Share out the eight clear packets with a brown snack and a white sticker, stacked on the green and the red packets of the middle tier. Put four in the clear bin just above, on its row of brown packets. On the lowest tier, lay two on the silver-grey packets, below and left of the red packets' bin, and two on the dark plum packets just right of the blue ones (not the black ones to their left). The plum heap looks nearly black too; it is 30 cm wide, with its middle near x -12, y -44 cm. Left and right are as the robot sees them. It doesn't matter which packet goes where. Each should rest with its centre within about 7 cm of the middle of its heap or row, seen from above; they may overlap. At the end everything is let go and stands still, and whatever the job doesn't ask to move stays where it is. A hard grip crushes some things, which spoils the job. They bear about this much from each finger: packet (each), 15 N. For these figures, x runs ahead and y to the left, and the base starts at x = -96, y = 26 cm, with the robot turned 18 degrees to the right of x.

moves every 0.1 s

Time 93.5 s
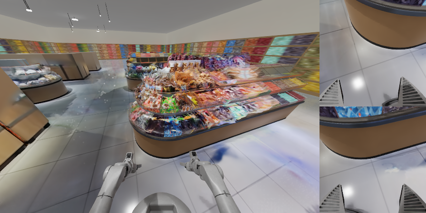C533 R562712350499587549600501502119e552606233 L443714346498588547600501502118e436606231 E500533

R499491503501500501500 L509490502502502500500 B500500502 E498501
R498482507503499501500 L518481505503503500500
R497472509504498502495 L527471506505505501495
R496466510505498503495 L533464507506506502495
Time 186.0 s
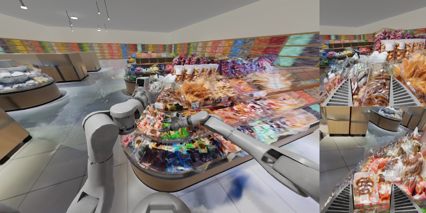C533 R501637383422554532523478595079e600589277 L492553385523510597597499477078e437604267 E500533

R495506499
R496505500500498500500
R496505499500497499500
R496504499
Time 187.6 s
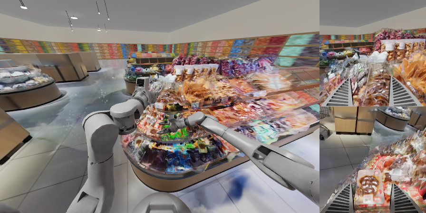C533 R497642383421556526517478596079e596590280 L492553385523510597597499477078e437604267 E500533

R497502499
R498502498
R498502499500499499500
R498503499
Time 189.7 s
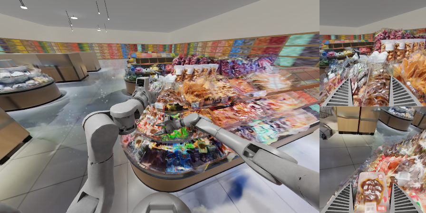C533 R490647383421556524514479597079e590591283 L492553385523510597597499477078e437604267 E500533

R492504503
R491508504
R490508504
R492505504
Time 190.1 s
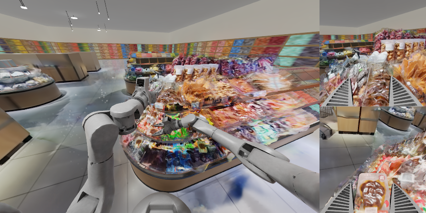C533 R487650384421556524514479597079e587592284 L492553385523510597597499477078e437604267 E500533

R495505504
R496507503
R496507503
R497507503
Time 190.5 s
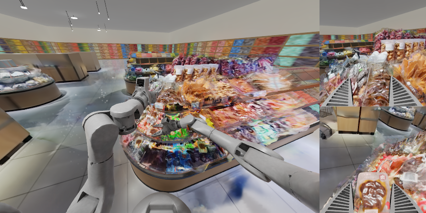C533 R485653385421556524514479597079e584592285 L492553385523510597597499477078e437604267 E500533

R498504503
R499501502
hold
hold
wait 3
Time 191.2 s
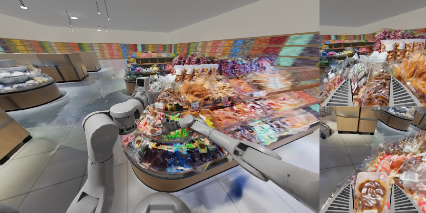C533 R485654385421556524514478597079e583592286 L492553385523510597597499477078e437604267 E500533

R500500500500499500484
R500500500500499500484
R500499500500500500493
hold
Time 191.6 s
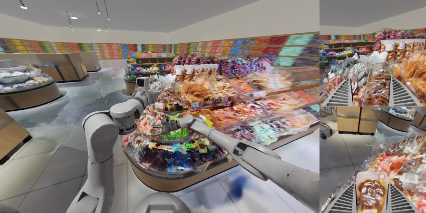C533 R484653385420556524513478597064e583592286 L492553385523510597597499477078e437604267 E500533

R502501500
R502502500
R501494498
R499485497
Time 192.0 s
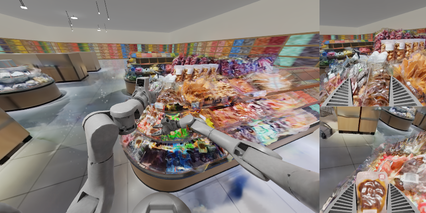C533 R484652385421556523513478597064e584592286 L492553385523510597597499477078e437604267 E500533

R499480497
R499480497
R500488498
R500495499
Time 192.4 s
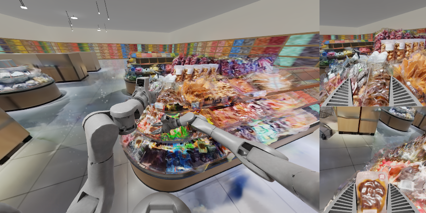C533 R484647384421556524513478597064e587591285 L492553385523510597597499477078e437604267 E500533

R500498500
hold
R500498501
R500498501
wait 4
R507489498500504501500
R514478496501509501500
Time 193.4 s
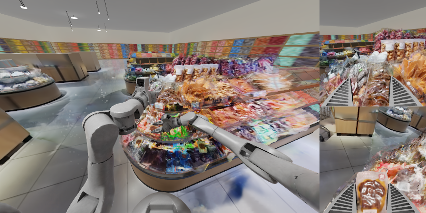C533 R485642384421555527518478596064e590591283 L492553385523510597597499477078e437604267 E500533

R524472492501514501500
R529468488500517502500
R532467487500517502500
R532467487500517502500
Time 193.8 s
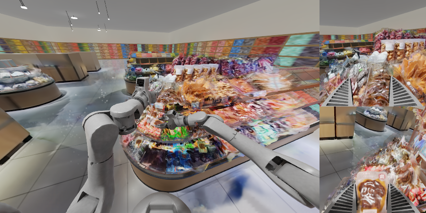C533 R497624384428550548542477588064e601592271 L492553385523510597597499477078e437604267 E500533

R532466490501516503500
R530466492501515504500
R530466496501514504500e502507476
R529465498501513505500e496509481
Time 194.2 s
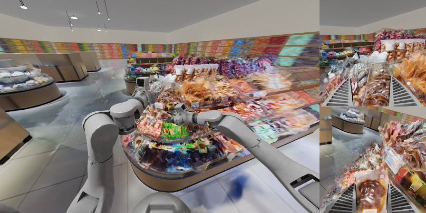C533 R511606384437543565562477575064e605593262 L492553385523510597597499477078e437604267 E500533

R526464502501513506500
R526463505502513505500
R522462515502512504500
R518462524501511504500
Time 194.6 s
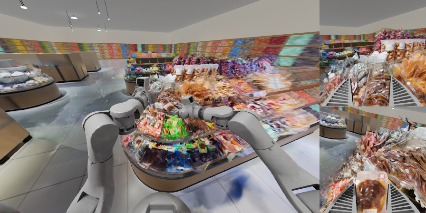C533 R522591389448538576576481562064e600596262 L492553385523510597597499477078e437604267 E500533

R513460536502510504500
R508461543502509503500
R504465546501508502500
R503464547501508502500
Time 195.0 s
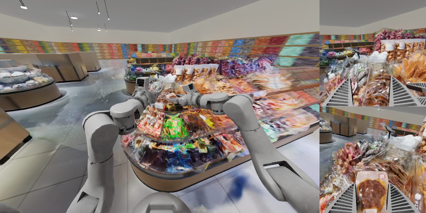C533 R526577406457535583585483551064e590594278 L492553385523510597597499477078e437604267 E500533

R502469540501506501500
R501474532501505501500e493481530
R501485518501503500500e501487515
R502491507
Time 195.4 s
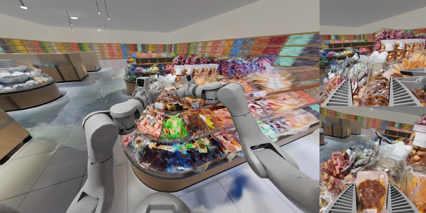C533 R527570416461534586588484546064e586588289 L492553385523510597597499477078e437604267 E500533

R500498501
hold
hold
hold
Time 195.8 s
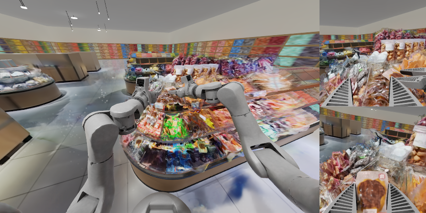C533 R526569416461534586587484546064e586588289 L492553385523510597597499477078e437604267 E500533

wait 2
R499503505
R498507510
R498508511
R498508511
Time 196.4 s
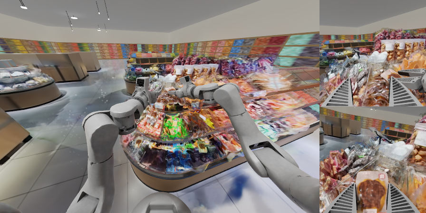C533 R526572420462534586587484546064e586588290 L492553385523510597597499477078e437604267 E500533

R497508511e508496500
R497508511e509495501
R501507512
R500504508
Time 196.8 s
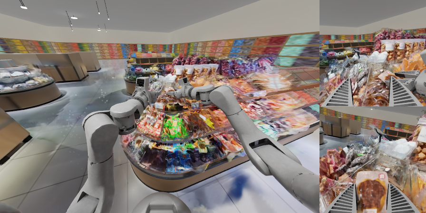C533 R524576424462534586587484546064e588587290 L492553385523510597597499477078e437604267 E500533

R499505507
R497507509
R497509511
R496508511
